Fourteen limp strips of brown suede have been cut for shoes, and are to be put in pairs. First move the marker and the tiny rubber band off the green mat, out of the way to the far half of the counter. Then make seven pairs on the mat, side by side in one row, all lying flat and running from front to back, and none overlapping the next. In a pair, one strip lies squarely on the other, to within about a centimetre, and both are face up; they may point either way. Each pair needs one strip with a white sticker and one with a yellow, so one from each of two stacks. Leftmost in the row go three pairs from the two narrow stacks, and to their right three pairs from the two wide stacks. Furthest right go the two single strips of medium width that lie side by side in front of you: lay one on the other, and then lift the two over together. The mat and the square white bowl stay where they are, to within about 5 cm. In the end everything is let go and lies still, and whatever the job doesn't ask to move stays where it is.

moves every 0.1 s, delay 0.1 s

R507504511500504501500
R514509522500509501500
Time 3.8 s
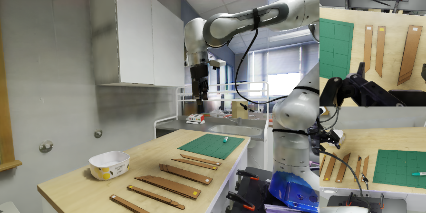C504 R551513426514598512447518417085e655448381

R520512533500513502500
R524514540501515503500
R526514543502516503500
R527515543503517504500
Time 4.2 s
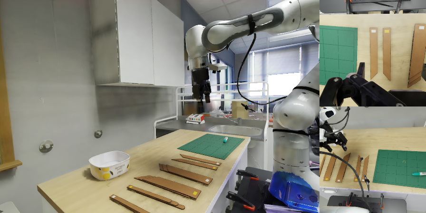C504 R556517433516598508438516423085e654448380

R527514542503517504500
R527514541503517504500
R528514541503517503500
R527514541503516503500
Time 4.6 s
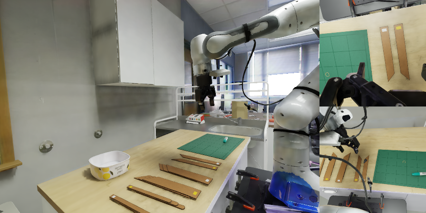C504 R563521445515599506426515434085e654448379

R527514541504516503500
R527514542503516503500
R526514541503516503500
R526515542503517503465
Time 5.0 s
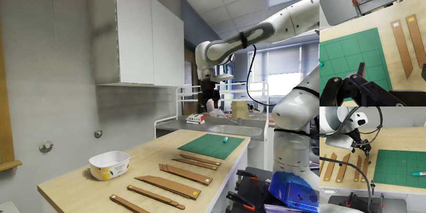C504 R570526457513599504416513447085e653448378

R525515543503517502465
R525516542502517502468
R524516543502517502478
R524517544502517502487
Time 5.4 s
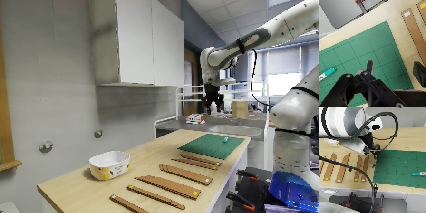C504 R578530468511599503408511461059e651447378

R524517544502516501500
R525517544501517501500
R525517545501517501500
R524515545501517501500
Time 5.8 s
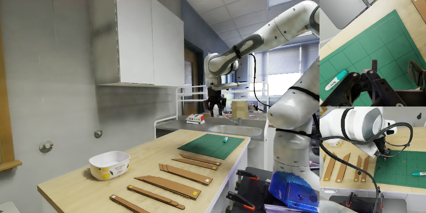C504 R585535479509600502403509477050e647445381

R524514546501517501500
R524513547501517501500
R524512548501516500500
R524513549501516500500
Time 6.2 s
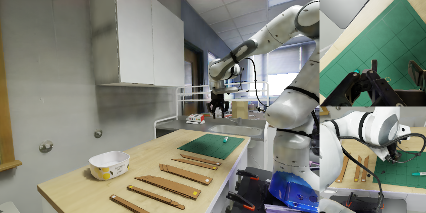C504 R592540490506600501400506493050e643443387

R525513550501517500500
R524513549501517500500
R525513550501517500500
R524514550501517501500
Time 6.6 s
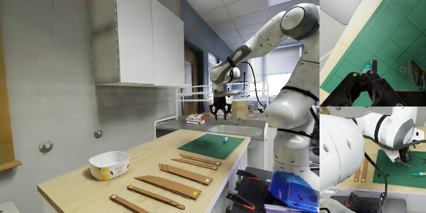C504 R600545502505600500400505508050e638442395

R524514549501517501500
R523514549500517501500
R522515549500517502500
R521515549500517502500
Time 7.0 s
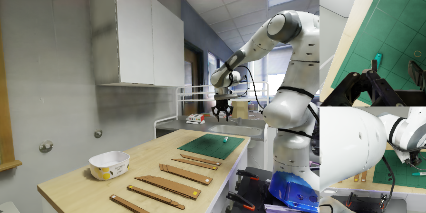C504 R607549513504600500403504524050e634441405

R521517549500517502500
R522518549500518502500
R522519548500517502500
R521521546501513502500
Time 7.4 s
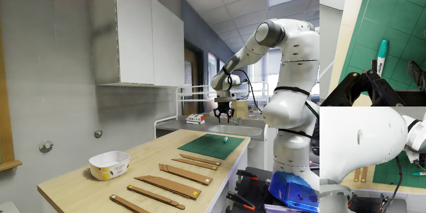C504 R614554525502600499408502539050e631442416

R518522543501509501500
R515521538501506501500
R512518533500504501500
R509513527
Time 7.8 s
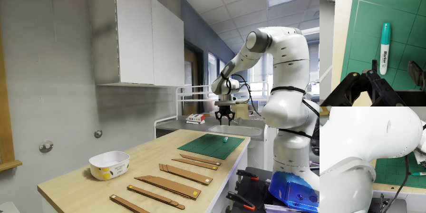C504 R620561534501600499412502548050e627445426

R507511522
R505510518
R504509515
R504509513
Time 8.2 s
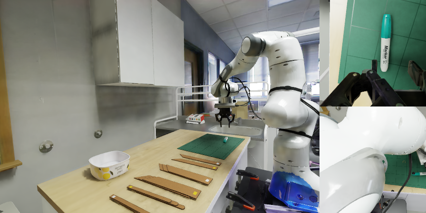C504 R622565538501600498413502550050e626447431

R504508512
R504508512
R504507512
R503505511
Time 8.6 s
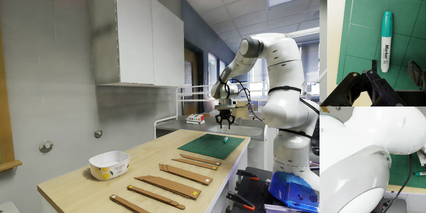C504 R622568539502600498413502550050e625448434

R502502511
R502500510
R502499509
R502498509
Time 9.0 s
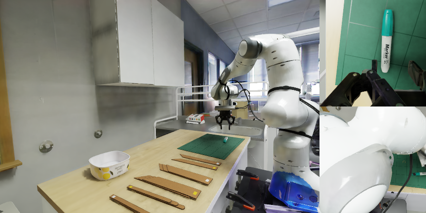C504 R623569540502600498413502550050e625448435

R502498508
R501499507
R501500505
R500500503
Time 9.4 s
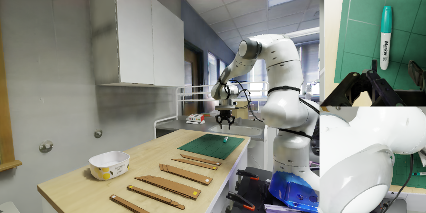C504 R623569541501600499413501549050e625448436

hold
hold
hold
hold
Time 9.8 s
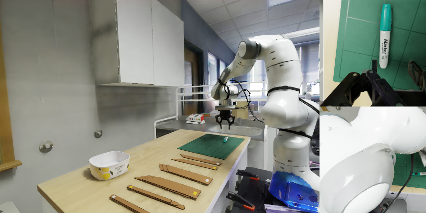C504 R623569542501600499413501549050e624449436

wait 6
R499514494
R499528490
R498537487
R499542487
R499541489
R499536493
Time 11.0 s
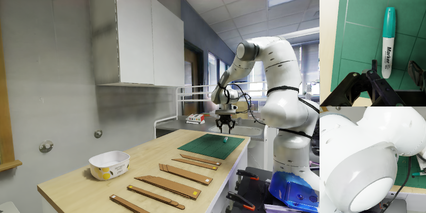C504 R623578540501600499413501549050e623450439

R499531495
R500524497
R500518497
R500511497501500500460
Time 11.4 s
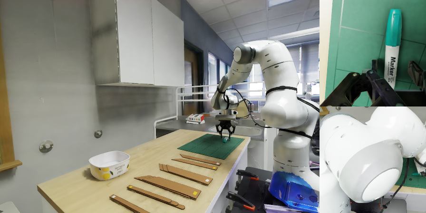C504 R623587539501600499413501549050e622453443

R500506497501500500460
R500503497501500500460
R500502497501500500462
R500502496500500500471
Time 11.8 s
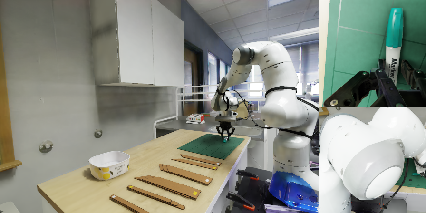C504 R623588539501600499413501549025e621453444

R500502496500500500479
R500502496500500500480
R500502496500500500480
R500502496
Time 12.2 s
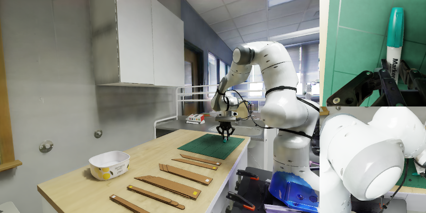C504 R623589539501600500413501549021e621453444

R500502496
R500502496
R500502496
R500490496
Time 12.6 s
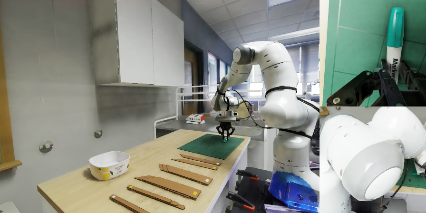C504 R623589539501600500413501549021e622453443

R500478496
R500465496
R500452498
R501456501
R502466502
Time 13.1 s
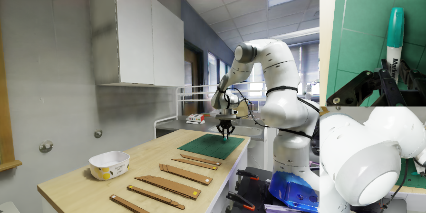C504 R622584538500600499412501548021e623451441

R503477502
R504486502
R504489502
R504489503
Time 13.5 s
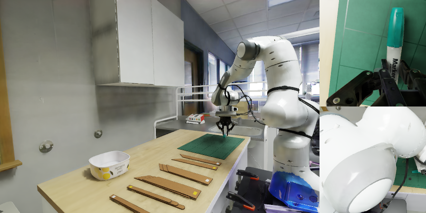C504 R622579537500600500412500548021e624449437

R503489504
R501490504
R499493504
R498497503
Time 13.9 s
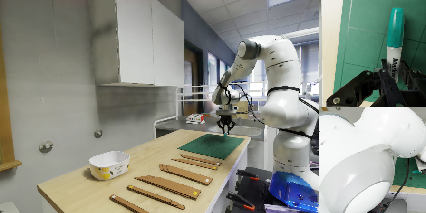C504 R623577537501600499413501549021e624449437

R499500502
R500502501
R501503501
R501503501
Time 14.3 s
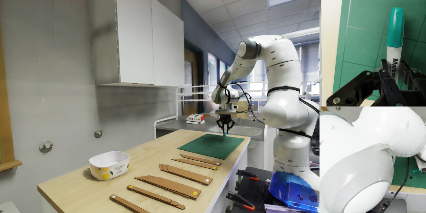C504 R622576538501600499413501549021e624449436

R501503501
R500503501
R500503501
R500503501
R500502501
R500501502
R500500502
R500500502
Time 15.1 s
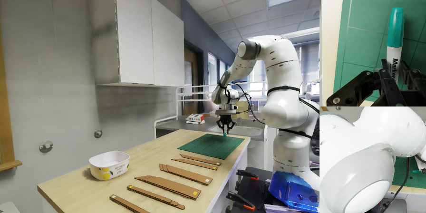C504 R623577538501600499413501549021e624449437

R488500508501494500490
R477500514501489500490
R465500520500484501490
R459501523500481501490
R457502524499480501490
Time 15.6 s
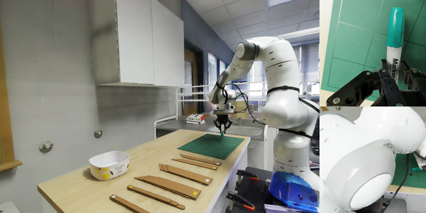C504 R617576541501600500409501541021e622450439

R457503525499480501490
R457503525499480501490
R457502525499480501490
R457502525498480501490
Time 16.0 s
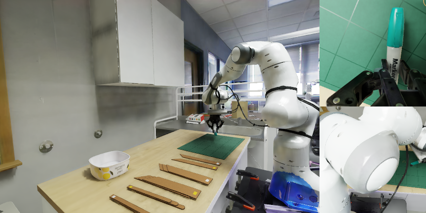C504 R604576548502600501403502523021e618454444

R457502525498480501490
R457501526498480501490
R458502527499479501490
R458501527499479501490
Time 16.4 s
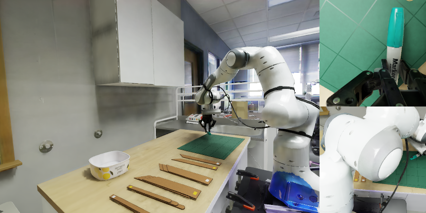C504 R592576554502600501400502504021e614458449

R458502527499479501490
R457501527499483500490
R457501528499487500490
R458501528499491500490
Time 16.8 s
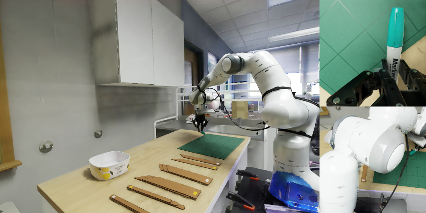C504 R579577561501600501401501486021e609464455

R457502529499494500490
R457503530499496500490
R458503530
R459508529
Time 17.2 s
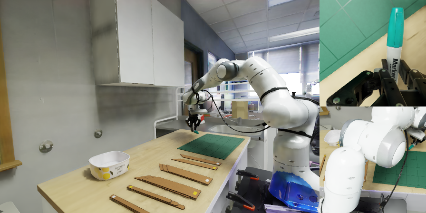C504 R567577568501600500402501479021e604472461

R463512527
R473511521
R480515517
R486515514
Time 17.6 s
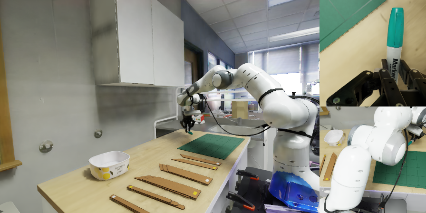C504 R557580573502600500402502478021e600482466

R489515511
R492510508
R494508506
R496506504
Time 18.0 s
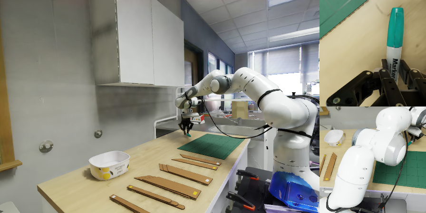C504 R555585576502600500402502478021e598488469

R497506503
R497507502
R497504502
R497505502
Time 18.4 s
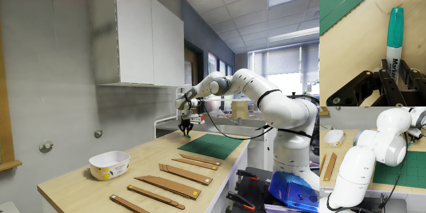C504 R555588576502600500402502478021e598490469

R497505503
R497504503
R496502504
R496502504
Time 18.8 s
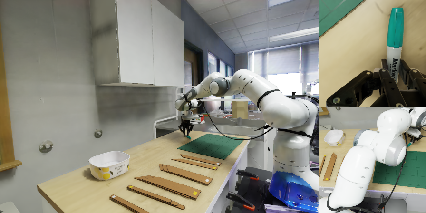C504 R555589576503600499402502478021e598491470

R496502504
R496502504
R497502503
R497502503
R498501503
R499501502
